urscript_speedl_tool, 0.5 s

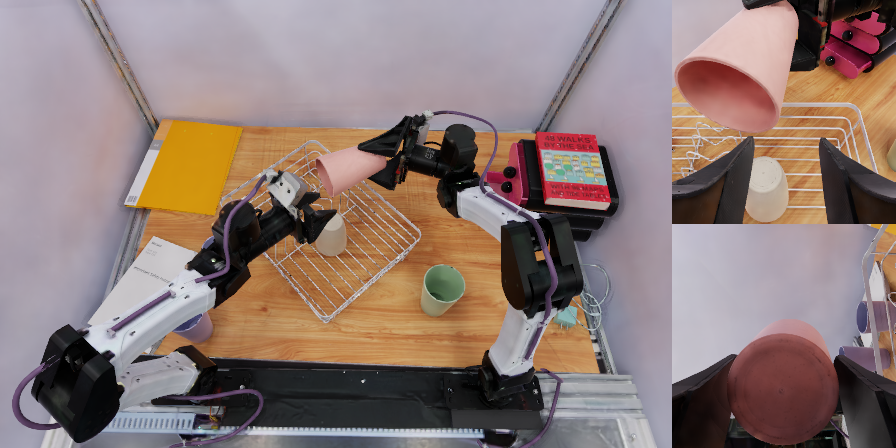R 54 691 577, -94 2 35, 0 100 -3, 70. L -33 692 464, 76 3 65, 65 -1 -76, 45. Camera 974, -1 86 52, 100 1 0

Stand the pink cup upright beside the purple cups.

speedl(in_tool([0.000, -0.001, 0.001, 0.00, 0.01, 0.00]), a=5) # right
rq_move(166) # right
speedl(in_tool([-0.006, 0.000, 0.002, 0.00, -0.01, 0.01]), a=5) # left
rq_move(117) # left
